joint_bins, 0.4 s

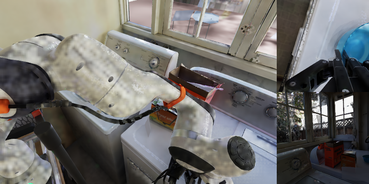R joints -28 34 -13 -98 27 122 0, 533 -358 47, 8 28 -96, 82 52 23, 3. Camera 235 -459 685, 41 62 -67, 83 -56 0

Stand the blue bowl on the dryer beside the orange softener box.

128 128 128 128 128 128 128 1
